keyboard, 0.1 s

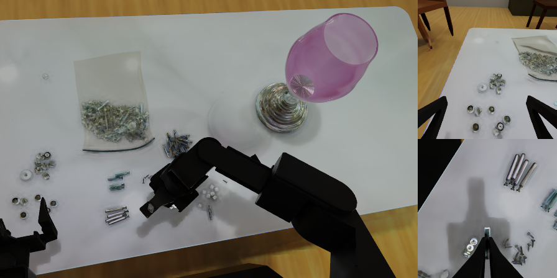R 40 867 116, -28 92 -26, -70 -1 72, 5. L -264 795 85, -19 36 91, 98 -2 21, 99. Camera 920, 17 94 31, 98 -18 0

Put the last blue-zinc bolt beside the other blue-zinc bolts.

R> a13 f1 w3 e4 x5 L> x1
